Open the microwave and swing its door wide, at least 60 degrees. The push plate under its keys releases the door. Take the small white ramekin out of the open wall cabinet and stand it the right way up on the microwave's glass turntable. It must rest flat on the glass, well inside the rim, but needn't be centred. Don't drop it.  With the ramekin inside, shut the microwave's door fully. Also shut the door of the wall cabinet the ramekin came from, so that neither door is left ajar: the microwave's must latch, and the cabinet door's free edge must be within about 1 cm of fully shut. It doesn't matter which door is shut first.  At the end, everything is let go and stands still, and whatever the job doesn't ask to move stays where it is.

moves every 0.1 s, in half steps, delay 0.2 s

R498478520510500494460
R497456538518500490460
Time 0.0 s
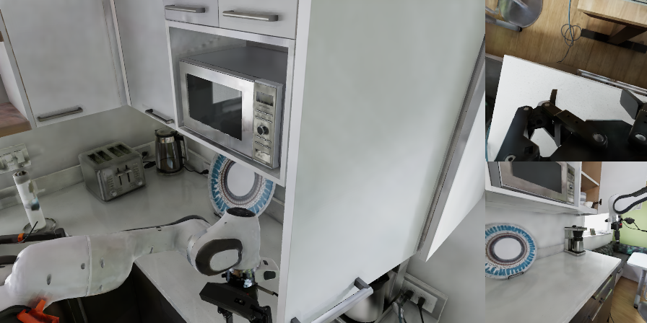C528 R500707394503597475416516552087e393628353

R493424568532500482460
R489396588542500475460
R485378600548500471460
R484370602552500469460
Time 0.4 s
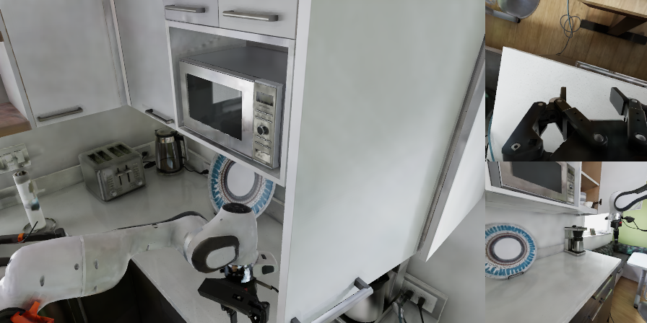C528 R500702399507598483417515553059e390628352

R484372604552500471460
R484374602552500471465
R484378602552500471474
R486380604552500471484
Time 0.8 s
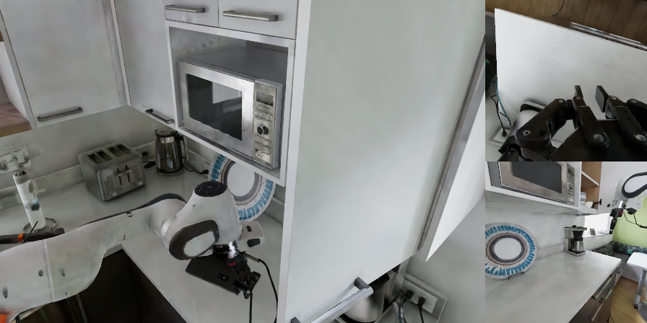C528 R499684414522597507419514556020e383630345

R484382604552500473493
R482386602552500473500
R481388600552500473500
R481388598550500473500
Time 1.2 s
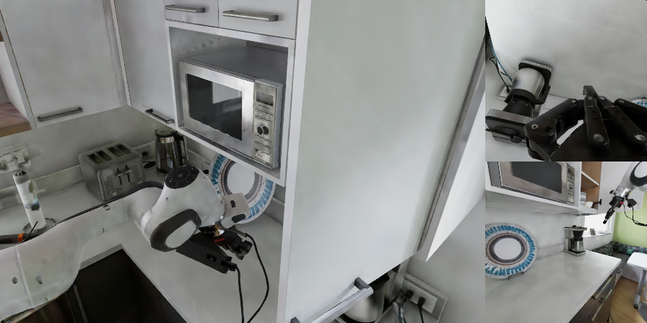C528 R498665430536588531420512559000e378632340

R481388598550500475500
R481388598550500475500
R481388598552500475500
R481388598552500473500
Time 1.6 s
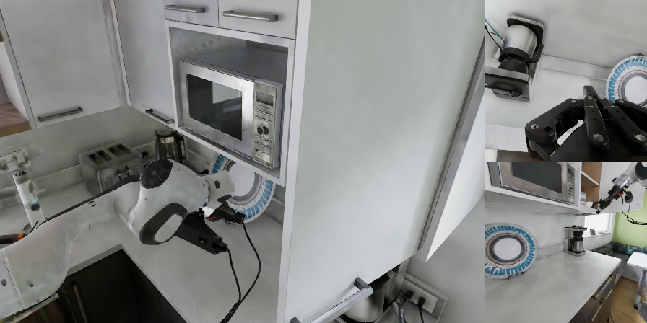C528 R497647445548571551422509561000e376633338

R481390596550500473500
R483390598550498475500
R489404588544498479500
R495416580538498481500
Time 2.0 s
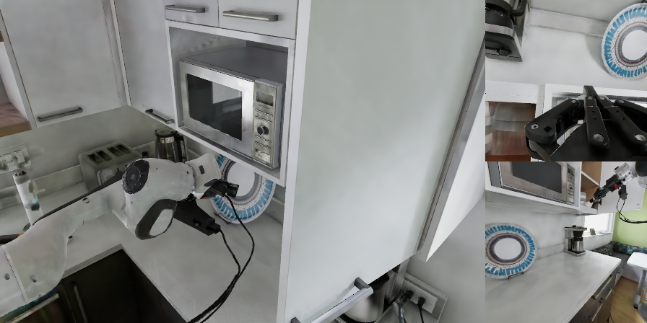C528 R494629459557547567422504563000e377633338

R501446554526500490500
R503468534514500494500
R504480520508500498500
R504484512
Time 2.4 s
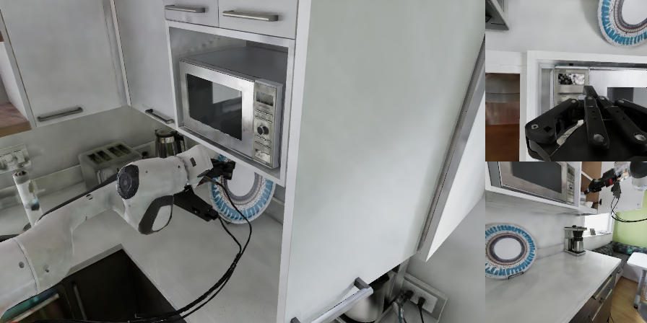C528 R492618469560530574422501563000e379632341

R504486510
R504488510
R502490510
R502494508
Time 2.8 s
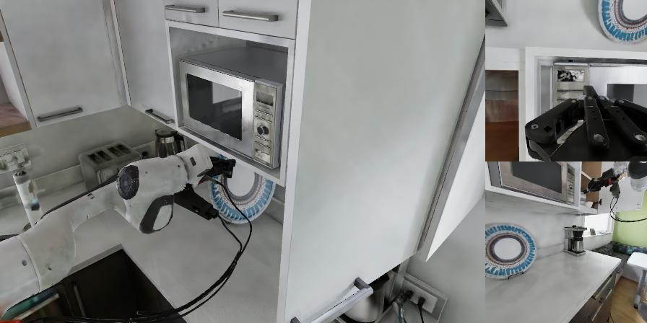C528 R493617470561528574422500563000e380631341

R502498506
hold
hold
hold
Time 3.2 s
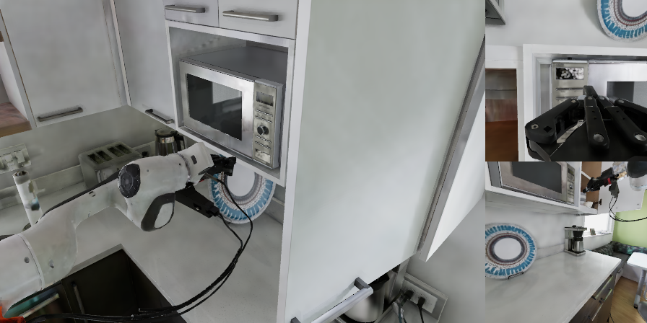C528 R493616471560527575422500563000e380631342

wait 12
R518510514500492500500
R538520529500486500500
R561530547500480500500
R577534561500476498500
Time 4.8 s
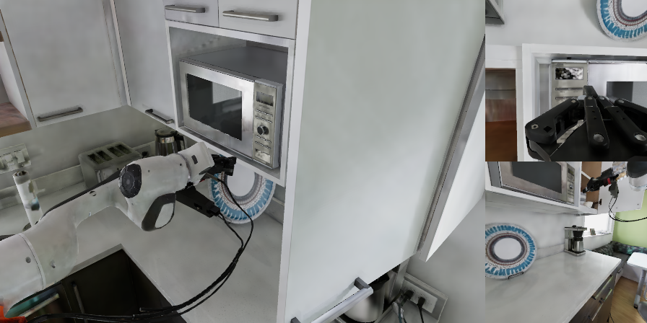C528 R493616471559527576421500562000e382631342

R571526563500480498500
R571520567500480496500
R569512567502482496500
R561502559502486496500
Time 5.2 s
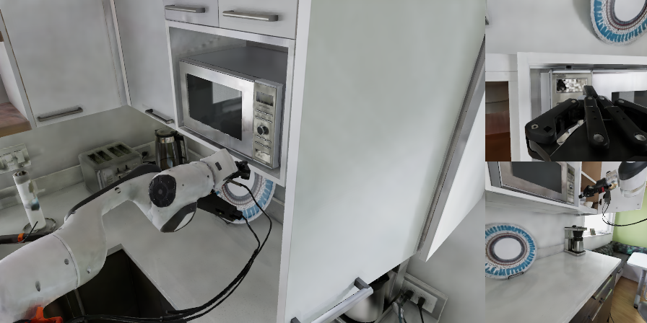C528 R502623477550527582415499552000e395630343

R553496551500492496500
R539490541
R529488536
R524490532
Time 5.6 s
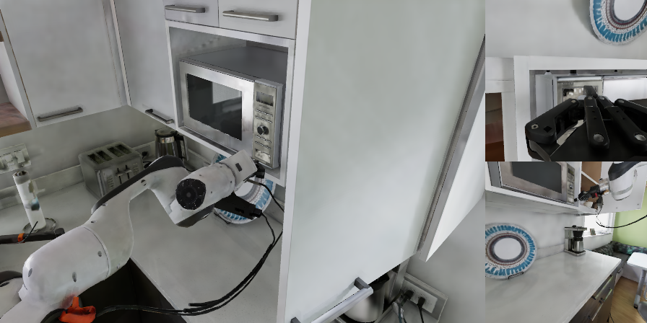C528 R510625484545526585412499547000e405629348

R524492528
R524494526
R524494526
R518496520
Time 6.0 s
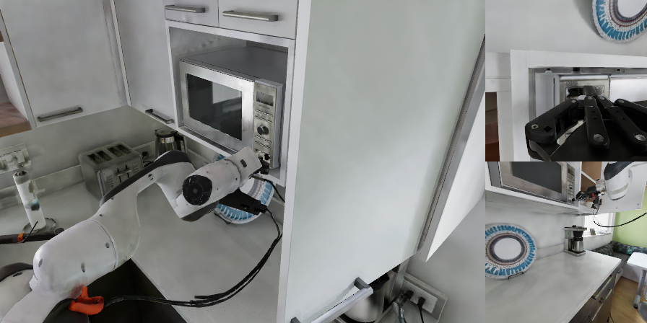C528 R513624487545525586412500547000e407629353

R512496514498496500500
R490496490498486500500
R468496470498478500500
R464496467498478500500
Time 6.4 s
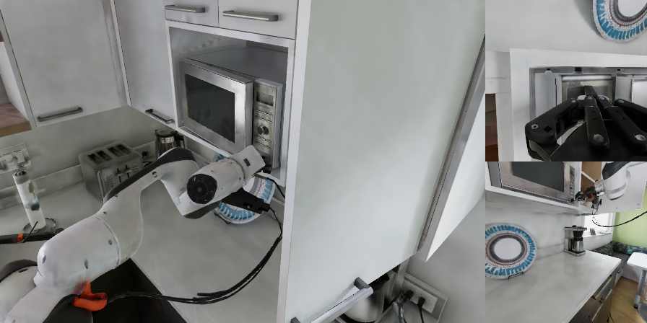C528 R515624488544525586411499546000e408629354

R445496451498470502540
R431502443498466502540
R435506449498468502540
R440508469500468502540
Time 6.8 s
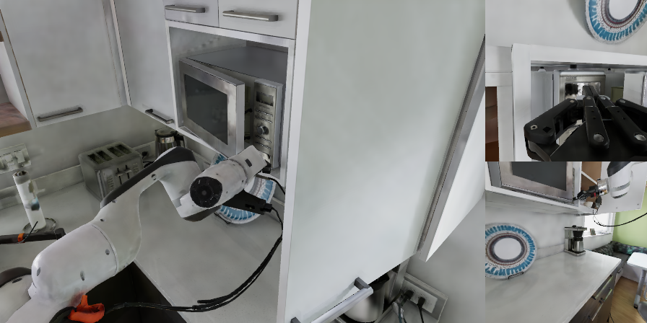C528 R511622484537526589407501538007e408630348

R444510493498466502540
R450510515498464502540
R456508529498464502540
R472502524500472502538
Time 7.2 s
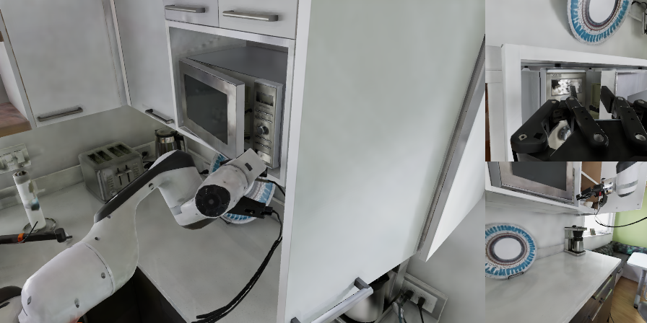C528 R504622480523526594403500524044e410632339

R478494522500476500529
R482492520500478500520
R484490520500480500511
R488492518498482500500
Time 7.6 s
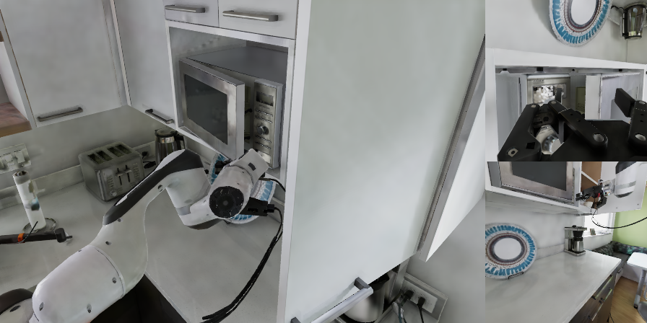C528 R499624484510526596401500511080e414633339

R490492518498484500500
R490494518498484500500
R490494520498484500500
R492494516498486500500
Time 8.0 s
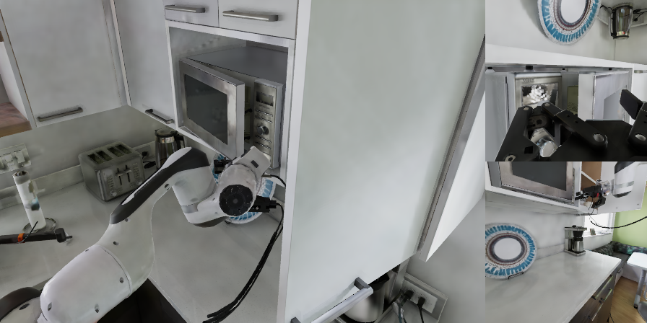C528 R497623486502525597400500502086e416633340

R498494510498492500500
R500494506
R502496504
hold
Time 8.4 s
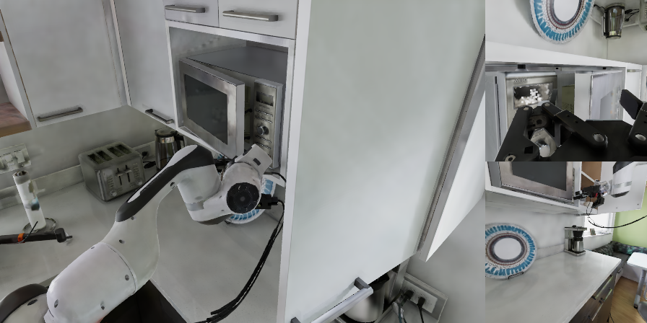C528 R496623488497525597400500497086e418633342

hold
hold
hold
hold
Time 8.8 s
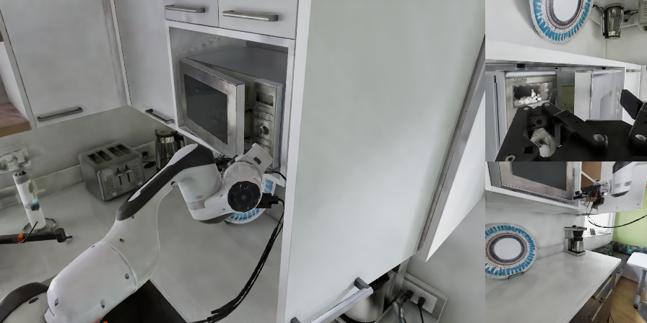C528 R496623488496525597400500496086e418633342

hold
hold
hold
hold
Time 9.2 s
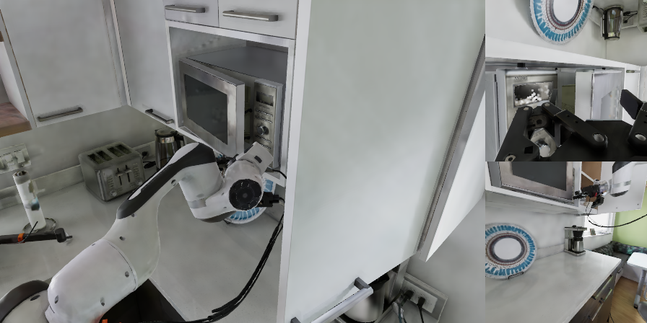C528 R496622489496526597400500496086e418633343

hold
R496500510
R492498522498498500500
R489496538
R489496550
R483496554
R477498554
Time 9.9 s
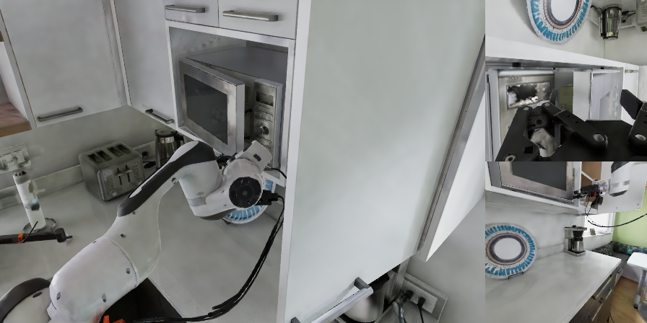C528 R494622491495526596400500495086e418632345

R471498540
R466498526
R460498503
R452498483500506502500
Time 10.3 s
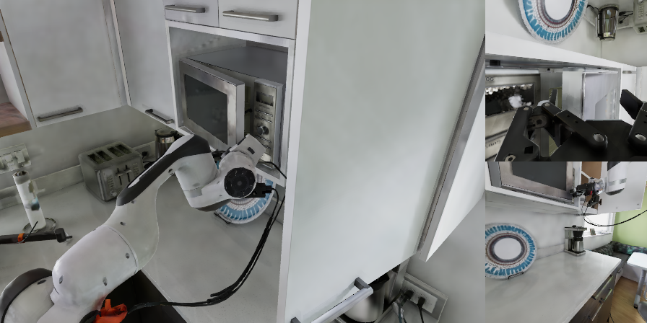C528 R489622499493527596400500493086e417632350

R441506465
R431508451
R419510443
R409510439
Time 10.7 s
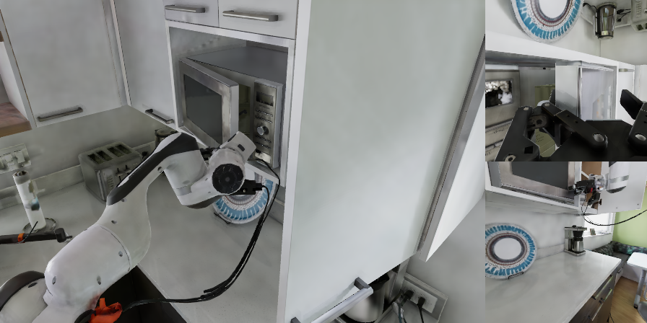C528 R483621499494527596400499494087e415631348

R415510443
R411512447
R409512449500504496500
R405514451500506496500
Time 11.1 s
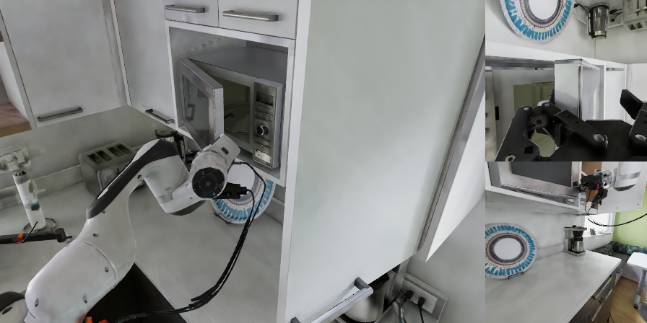C528 R472620494493527596400498493087e412633338

R399514453500506496500
R397516458500506494500
R395516460500506494500
R419516465498506494500
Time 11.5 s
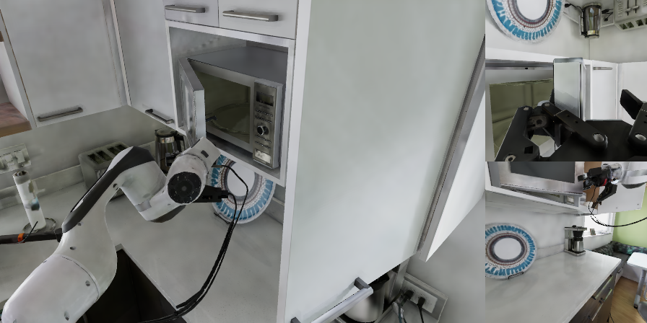C528 R459620490492526596400497493087e408634330

R422516471498508494500
R422516475498510494500
R412516479500512494500
R430516481500510494500
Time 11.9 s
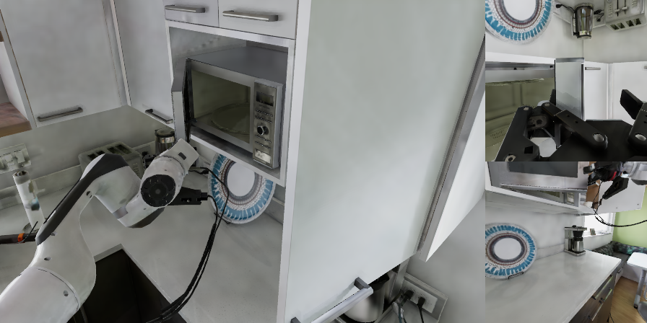C528 R445620487491526596400497492087e404636324

R428516489500516492500
R428516493498524492500
R420516499498530492500
R436516499498528492500
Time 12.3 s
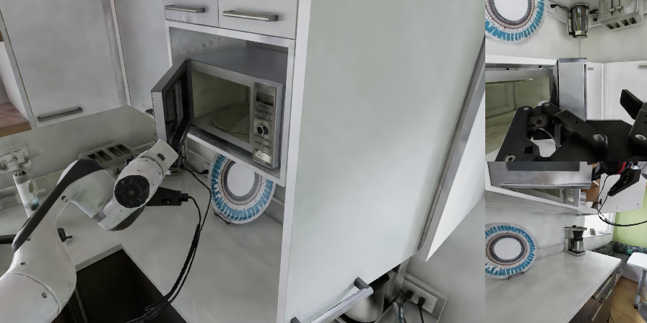C528 R433620487494526596400496494087e398637321

R436516505500530492500
R440514509500534494500
R436514513500538492500
R430514519500540492500
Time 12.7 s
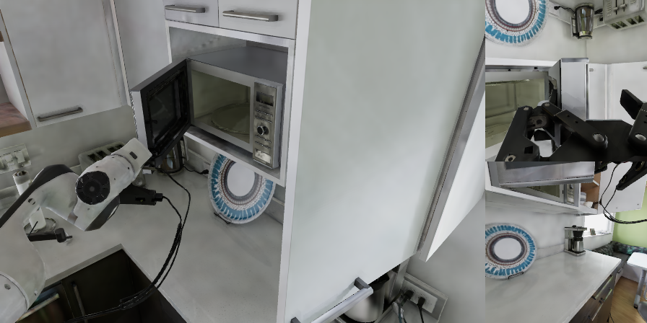C528 R420620489503527596400496505087e386637323

R428514525500542492500
R454512517502534492500
R466506507502530492500
R474500496502526492500
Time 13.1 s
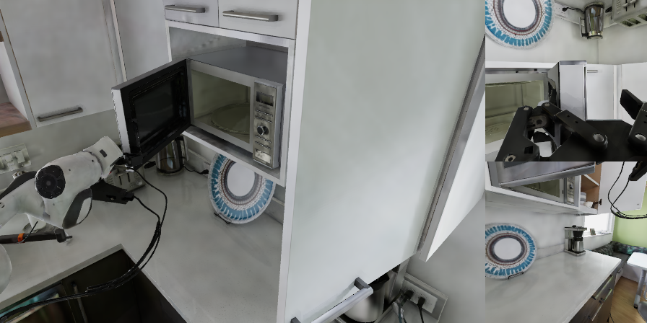C528 R408621493518528594402496520087e370639327

R482496472502520492500
R485498456500516492500
R491502446498514492500
R499508448496512492500
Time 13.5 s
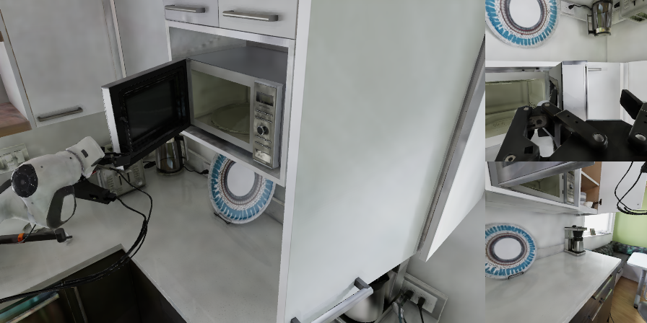C528 R402620494526527593404496528087e359642329

R505516452496512492500
R511518456496510492500
R511520462496510492500
R511522466496510492500
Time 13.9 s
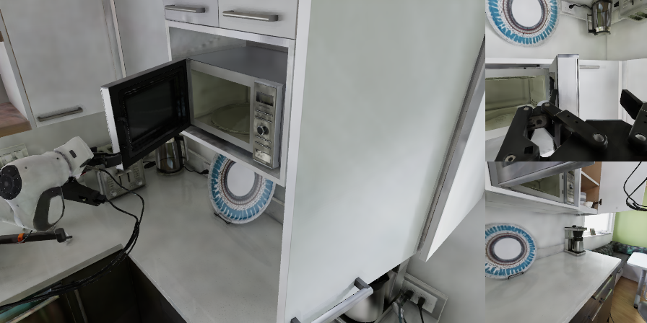C528 R399618488527526593404496529087e356646325

R508522468496508492500
R508522470496508494500
R506520470498508494500
R506522476498506494500
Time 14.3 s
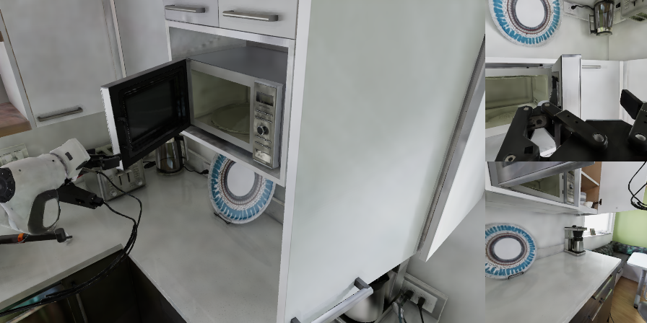C528 R399617484528526592405497530087e354649323

R506522482496506494500
R508524486496506494500
R510522488496506494500
R510522490496506494500
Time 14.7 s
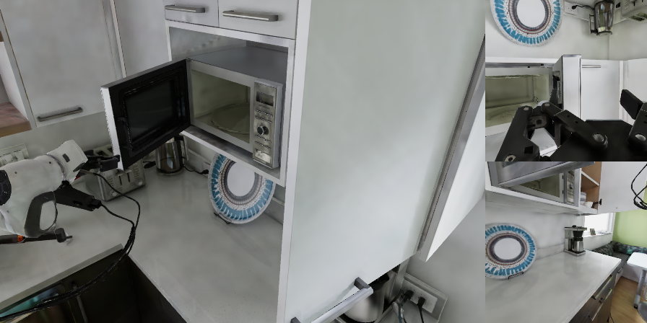C528 R398617482528526592405497530087e353650321

R510522490496506494500
R508520492498506494500
R504514494498504496500
R500506496
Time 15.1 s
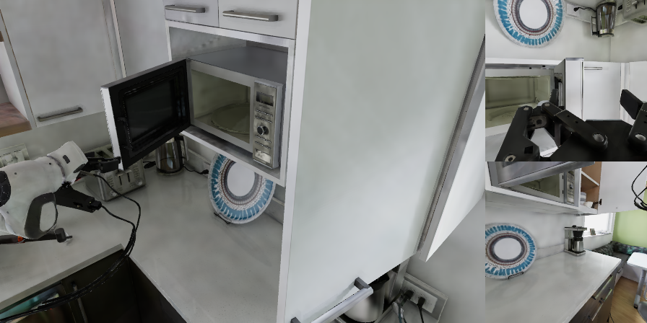C528 R399619482530527592405498531087e353651321

hold
hold
R500498504
R502498504
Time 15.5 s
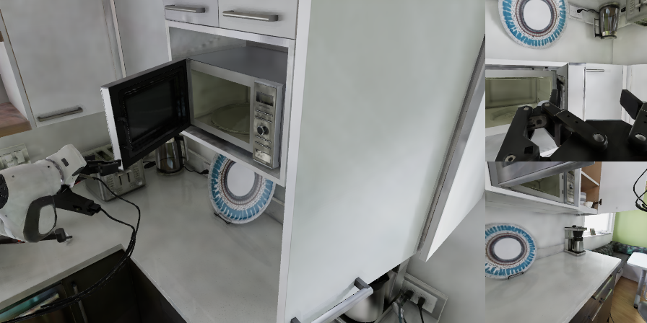C528 R399620480531527591405500533087e352652320

R502498504
R502498504
R502498504
R504498504
R502498504
R502498504
R500498504
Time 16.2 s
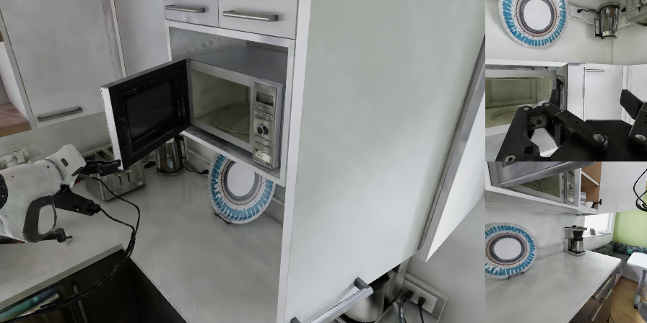C528 R399620480532527591406500533087e352652320

R498496504
R498496502
R498496502
R498496502
R498496502
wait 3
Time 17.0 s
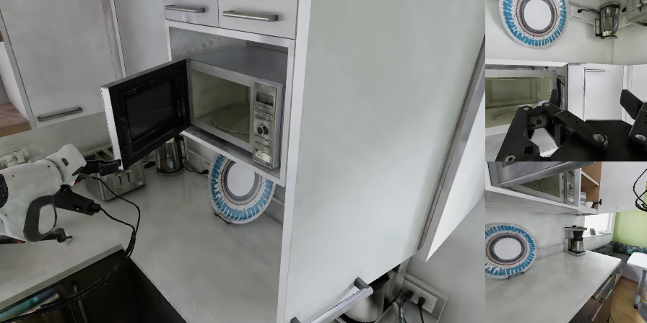C528 R400620481532527591406500533087e352652320

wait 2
R524494486500506502500
R548490469500510504500
R571484455500514506460
R585482445500516506460
R585484441498518506460
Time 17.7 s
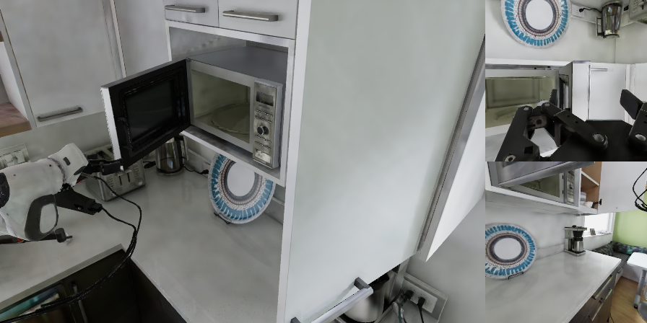C528 R403619480533527590406499535085e352652321

R587488443498516504461
R589490445498516502471
R591492449498514502481
R565498461498510500490
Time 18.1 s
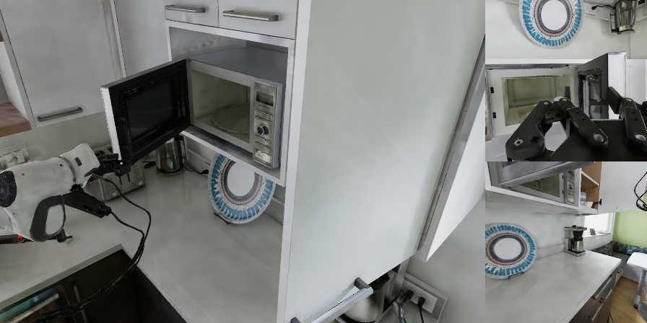C528 R416616473539528588410494542049e351652321

R565500463496508500500
R571502465496506500500
R585502461496508500500
R568504469496506500500
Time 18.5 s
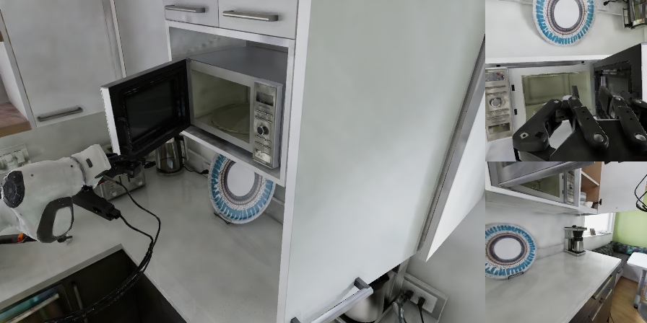C528 R427614468544527585413492548034e351652322

R572506471496506500500
R574504471496506500500
R586500467496508500500
R568500475496504498500
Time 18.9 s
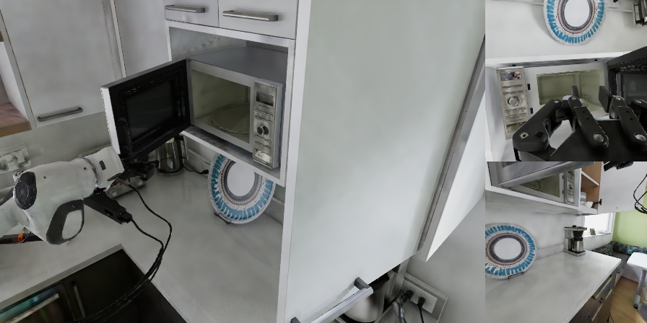C528 R437613464547528583415490552034e352650322

R570498475496504498500
R574496475496506500500
R588494471498508500500
R568496479496506500500
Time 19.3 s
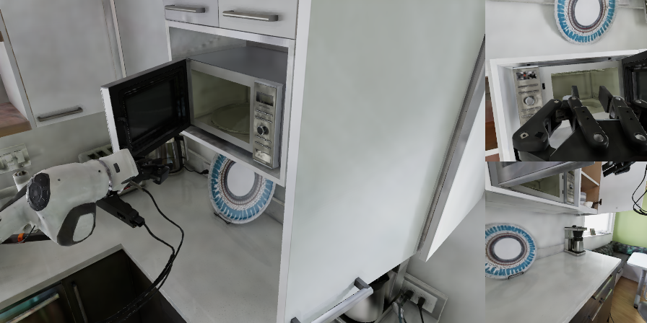C528 R448613459550529582417488555034e354649324

R572498479496504498500
R576496477496506498500
R588496471498506500500
R570496479
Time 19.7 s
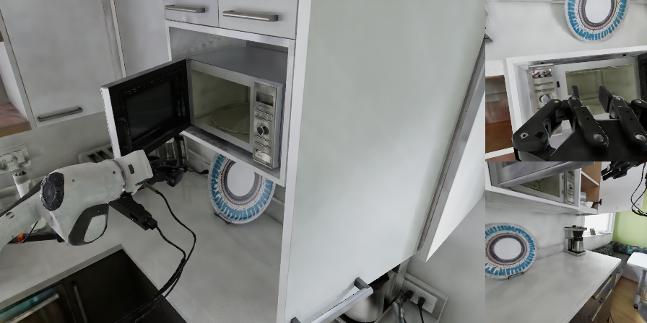C528 R458612456553529579420487559034e356646325

R572496479498504498500
R576494479498506498500
R588494473498508498500
R570494481498506498500
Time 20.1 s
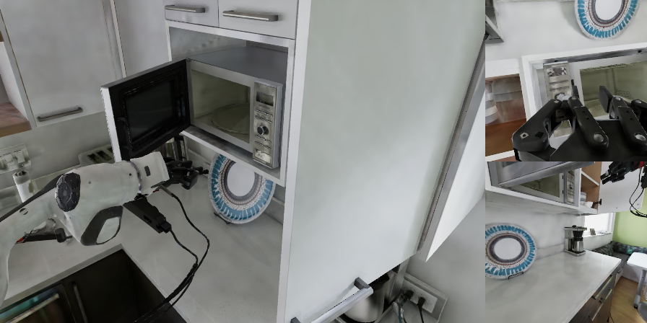C528 R469611451556530577423485562034e359643327

R574494481498506498500
R578494481498506498500
R590492475498508498500
R572496481496506498500
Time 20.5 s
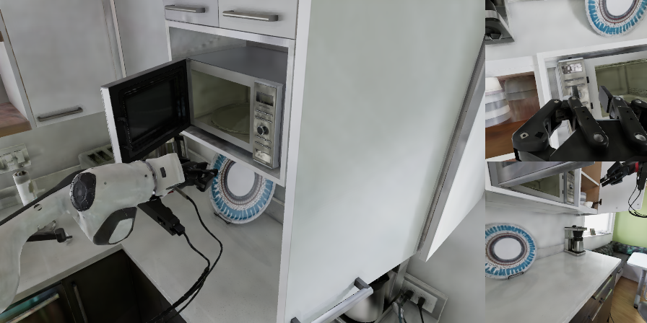C528 R480610447559530575426483565034e362641330

R576494483496506498500
R580494481498506498500
R590494477498506500500
R572496483
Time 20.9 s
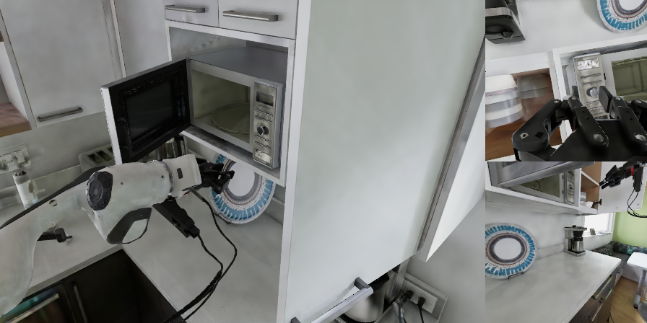C528 R490609443562531572429482568034e366638332

R574496483496504498500
R576496483496506498500
R588494479498506500500
R570498485
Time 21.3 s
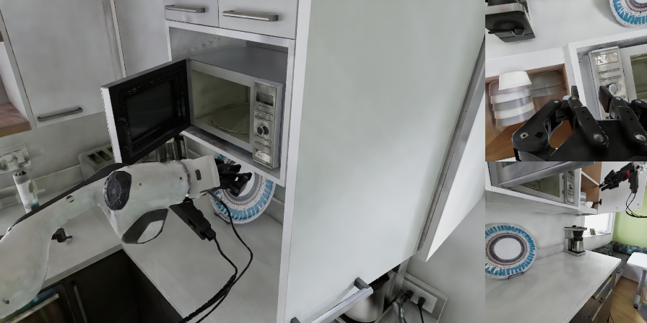C528 R501608439564531570432480571034e371635335

R574498485496504500500
R578496485496504500500
R588494481496506500500
R568498487
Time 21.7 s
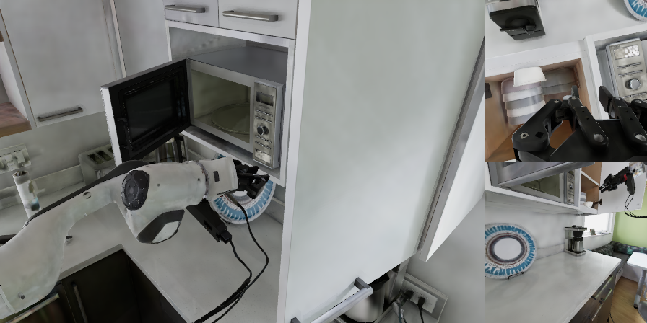C528 R512606435567532567436479574034e376633338

R572498487496504502500
R574498487496504502500
R586496481498504502500
R568500487
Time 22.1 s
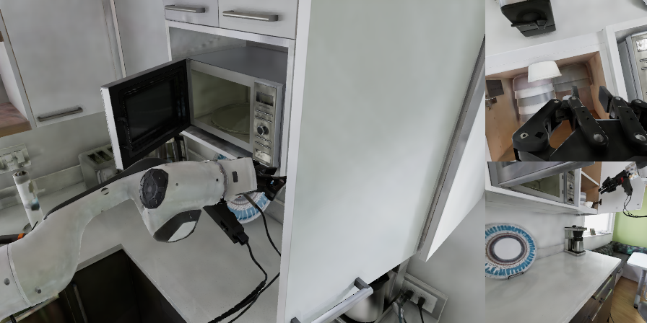C528 R523605431570532564440478577034e382631342

R570500489498502502500
R574498491498500504500
R582496489498502504500
R588496487
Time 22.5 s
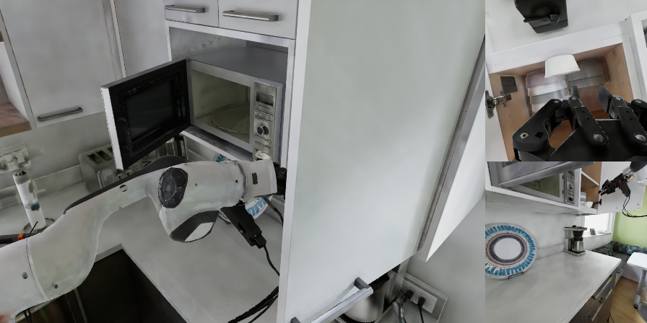C528 R534604426573533560444478580034e388629346

R582498493
R572500499498496502500
R558498505
R540498511
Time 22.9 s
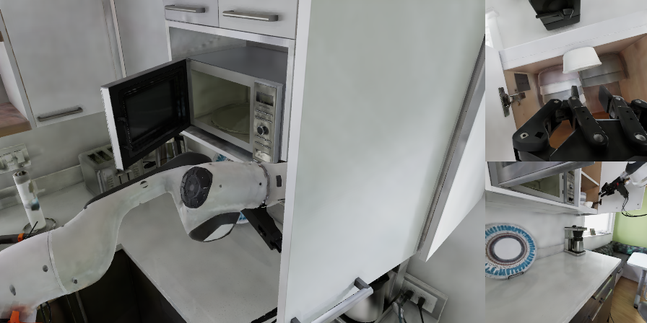C528 R546604421574534557448477582034e395628350

R532498514500494500500
R526500514500492500500
R522502512500492500500
R520502512498492498500
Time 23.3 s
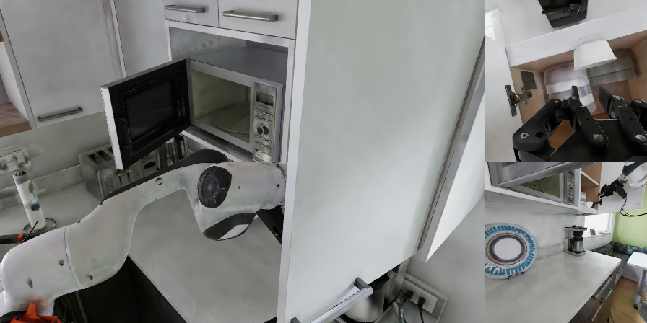C528 R553603420575534557449476582034e400628353

R518504512498492498500
R516504514498492498500
R516504514498492500500
R512504516498492500500
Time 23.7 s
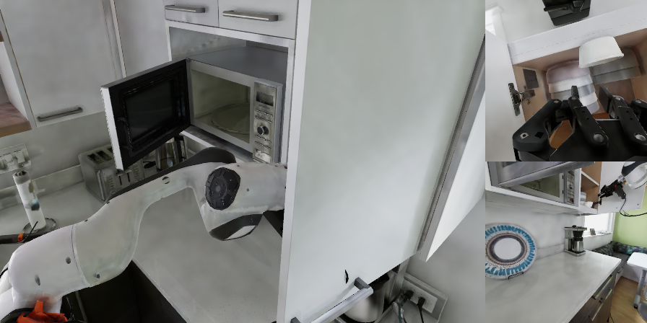C528 R556603418575534557448476582034e403628355

R506504516498492500500
R502504518498492500500
R498506518500492500500
R498506518500494500500
